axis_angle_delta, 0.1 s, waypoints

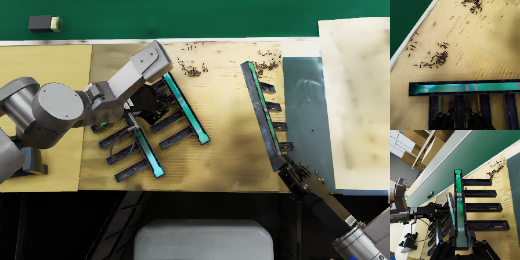R 400 -157 111, 76 58 -30, 15 -59 -79, 23. L 536 67 24, 29 -49 -82, -86 -51 0, 17. Camera 360 -38 612, 19 6 -98, 1 -100 -6

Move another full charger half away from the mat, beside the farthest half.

right position: 1.2 1.5 -0.8; rotation: -0.75 -0.30 0.59 13.7; gripper: 0.0
left position: -0.2 0.1 -0.3; rotation: 0.05 0.51 -0.86 0.4; gripper: 3.0
